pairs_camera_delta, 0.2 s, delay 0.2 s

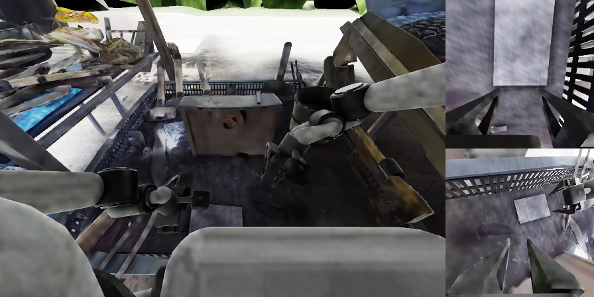R 122 87 420, -42 82 40, -89 -45 0, 31. L -110 205 474, 31 65 69, 0 73 -68, 72. Base. Camera 977, -1 -68 -73

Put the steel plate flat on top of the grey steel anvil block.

R: position x=-28 y=+41 z=-1 rotation rx=+0.1 ry=-10.1 rz=-2.7 grip=+1 | L: position x=-1 y=-1 z=-1 rotation rx=-0.2 ry=+0.7 rz=-0.8 grip=+1 | base forward=+0 left=+0 turn_left=+0.0
